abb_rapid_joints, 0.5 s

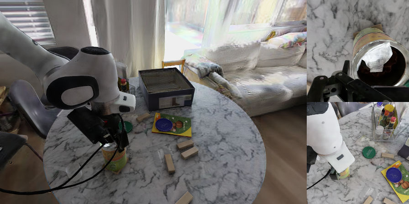R joints -16 10 -1 -135 2 146 -11, 491 -156 115, -1 0 -100, 15 99 0, 90. Camera 235 -503 592, 67 46 -58, 57 -82 1
MoveAbsJ [-16.3,9.8,-1.1,-134.7,1.7,146.5,-11.2], vmax, fine, tool0;
g_MoveTo 89.6;

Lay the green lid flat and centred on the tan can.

MoveAbsJ [-15.3,5.7,-0.5,-132.3,1.1,140.2,-8.2], vmax, fine, tool0;
